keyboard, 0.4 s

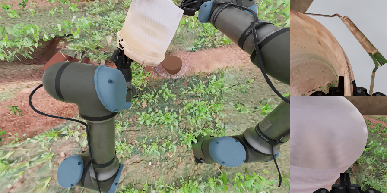R 141 391 621, -96 27 -1, -1 0 100, 0. L -117 404 427, 3 -65 76, -65 -59 -48, 11. Camera 775, -3 93 37, 100 3 0

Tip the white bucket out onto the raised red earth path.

R> x1 L> r4 w1 j1 x11
